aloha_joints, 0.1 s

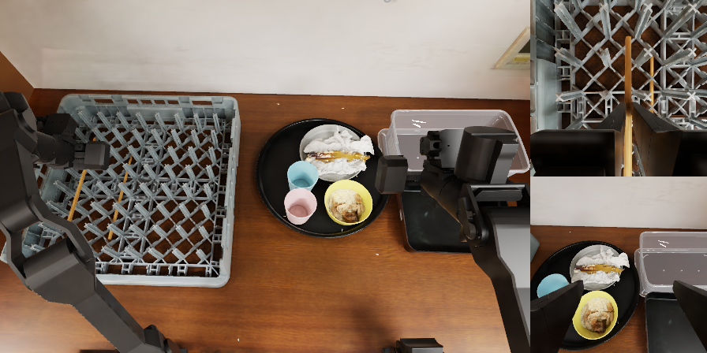R joints 0 69 74 -45 0 0, 350 -239 277, 76 1 -65, 0 -100 -1, 86. L joints 32 127 118 -65 11 33, 434 477 132, 33 -3 -94, -4 -100 1, 4. Camera 56 40 805, 44 0 -90, 0 -100 -1
[0.559, 2.209, 2.051, -1.138, 0.195, 0.570, 0.05, 0.008, 1.213, 1.288, -0.780, -0.007, 0.008, 1.00]

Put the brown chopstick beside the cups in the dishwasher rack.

[0.558, 2.210, 2.045, -1.129, 0.189, 0.568, 0.00, 0.008, 1.213, 1.288, -0.780, -0.007, 0.008, 1.00]
